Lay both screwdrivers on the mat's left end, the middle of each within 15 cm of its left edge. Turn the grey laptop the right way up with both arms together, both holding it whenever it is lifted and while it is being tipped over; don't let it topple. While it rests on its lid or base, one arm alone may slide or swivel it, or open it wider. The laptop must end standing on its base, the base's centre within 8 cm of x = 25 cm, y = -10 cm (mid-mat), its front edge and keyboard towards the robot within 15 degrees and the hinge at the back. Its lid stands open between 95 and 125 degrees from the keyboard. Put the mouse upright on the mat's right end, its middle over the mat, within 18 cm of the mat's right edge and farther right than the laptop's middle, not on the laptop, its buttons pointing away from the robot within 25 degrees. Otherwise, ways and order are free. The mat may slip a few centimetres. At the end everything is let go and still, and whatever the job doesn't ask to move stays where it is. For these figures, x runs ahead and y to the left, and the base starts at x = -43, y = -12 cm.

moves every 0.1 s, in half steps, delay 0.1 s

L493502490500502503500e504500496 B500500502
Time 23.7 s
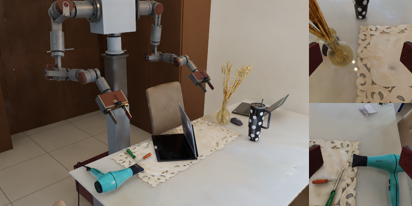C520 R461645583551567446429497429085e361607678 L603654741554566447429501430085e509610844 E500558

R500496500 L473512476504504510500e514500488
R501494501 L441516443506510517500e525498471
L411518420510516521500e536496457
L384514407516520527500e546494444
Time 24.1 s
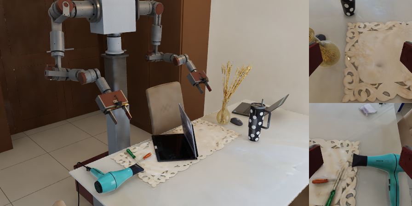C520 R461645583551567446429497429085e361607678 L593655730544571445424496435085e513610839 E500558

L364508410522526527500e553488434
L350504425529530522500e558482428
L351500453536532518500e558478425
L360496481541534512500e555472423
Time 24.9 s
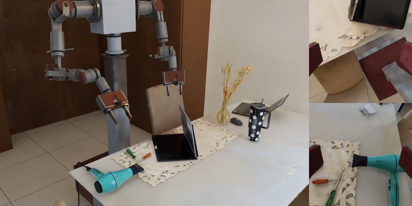C520 R461644583552567446430497429085e361607678 L535654713508598480404503473085e535600808 E500558

L485484555535516484500e528470457
L499486544525512485500e521476470
L505492530514506491500e512486484
L507500515507500496500e506496497
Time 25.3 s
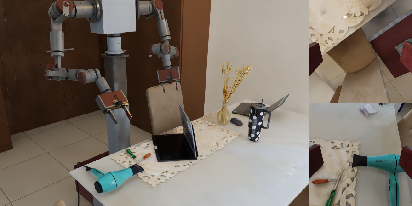C520 R461644583552567446430497429085e361607678 L530650722517599499402516488085e540594799 E500558

L506502508
L507504507
L507504507
L506504508
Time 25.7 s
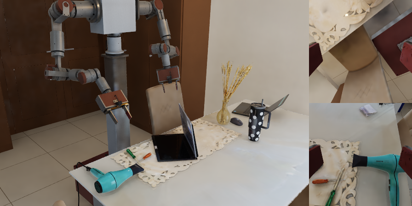C520 R461644583552567446430497429085e361607678 L530650723518598501402518489085e541593798 E500558

L506504508
L504504504
L503502503
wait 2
B505499500
B509497500
B514495500
B517494500
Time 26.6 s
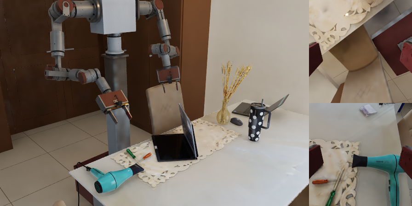C520 R462644582552567446430497429085e362607677 L531650723518598502402518489085e541593797 E500558

B519493500
B519493500
B519493500
B519493500
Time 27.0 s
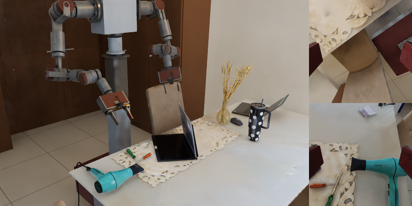C520 R464644578552567446430497429085e364607673 L533650718518598502402518489085e543593793 E500558

B519493500
B519493500
B519493500
B519493500
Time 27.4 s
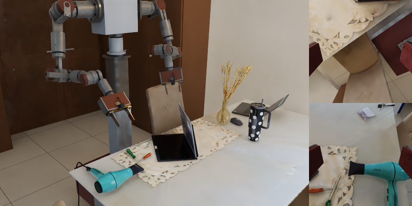C520 R466644573552567446430497429085e366607668 L535650714518598502402518489085e545593789 E500558

B519493500
B519493500
B519493500
B519493500
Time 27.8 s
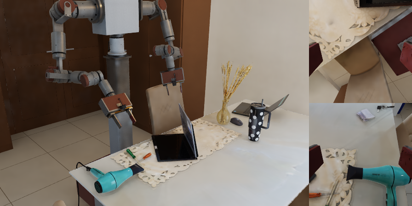C520 R468644569552567446430497429085e368607664 L537650709518598502402518489085e547593784 E500558

B518493500
B518493500
B518493500
B519493500
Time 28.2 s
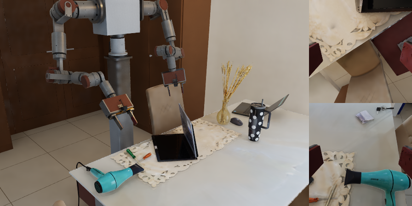C520 R470644564552567446430497429085e370607659 L539650705518598502402518489085e550593780 E500558

B519493500
B519492500
B519492500
B519492500
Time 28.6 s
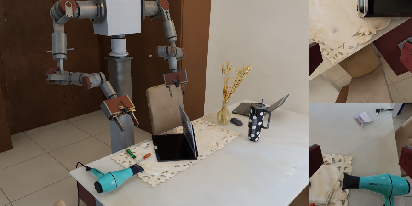C520 R472644560552567446430497429085e372607655 L541650700518598502402518489085e552593775 E500558

B519493500
B519493500
B519493500
B519493500
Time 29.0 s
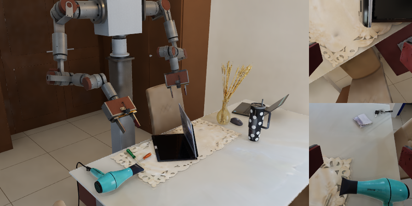C520 R474644555552567446430497429085e374607650 L543650696518598502402518489085e554593771 E500558

B519493500
B519493500
B519493500
B519493500
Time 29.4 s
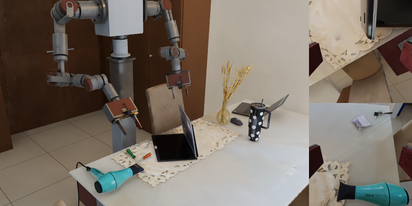C520 R476644551552567446430497429085e376607646 L545650691518598502402518489085e556593766 E500558

B519493500
B519493500
B519493500
B519493500
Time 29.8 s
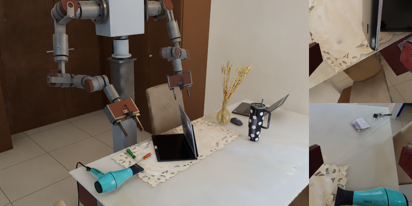C520 R478644546552567446430497429085e378607641 L547650687518598502402518489085e558593761 E500558

B519493500
B519493500
B519493500
B519493500
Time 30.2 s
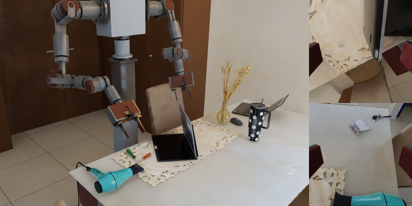C520 R480644542552567446430497429085e380607637 L549650682518598502402518489085e560593757 E500558

B518493500
B518493500
B518493500
B519493500
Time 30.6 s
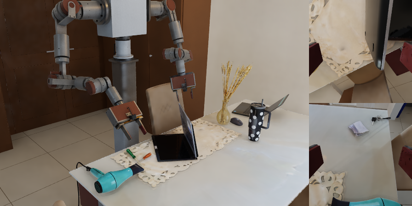C520 R482644537552567446430497429085e382607632 L551650678518598502402518489085e562593752 E500558

B519493500
B519493500
B519493500
B519493500
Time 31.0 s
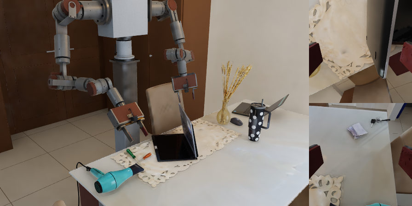C520 R484644533552567446430497429085e384607628 L553650673518598502402518489085e564593748 E500558

B519493500
B519493500
B519493500
B519493500
